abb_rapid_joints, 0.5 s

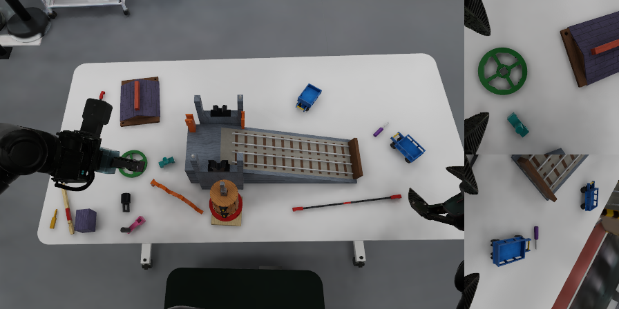R joints 12 -12 -36 -109 24 17 62, 419 -458 78, 76 18 -62, 45 -84 30, 95. L joints -54 66 -63 -99 102 57 32, 462 318 65, 34 -8 -94, -24 -97 0, 95. Camera 146 -4 860, 39 4 -92, 2 -100 -4
T_ROB_R: MoveAbsJ [11.7,-11.6,-36.2,-109.1,24.3,17.0,61.9], vmax, fine, tool0;
T_ROB_R: g_MoveTo 94.8;
T_ROB_L: MoveAbsJ [-54.4,65.6,-62.5,-99.4,102.3,57.1,31.7], vmax, fine, tool0;
T_ROB_L: g_MoveTo 94.8;

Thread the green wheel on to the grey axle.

T_ROB_L: MoveAbsJ [-53.6,64.4,-63.0,-97.1,100.7,55.5,30.7], vmax, fine, tool0;
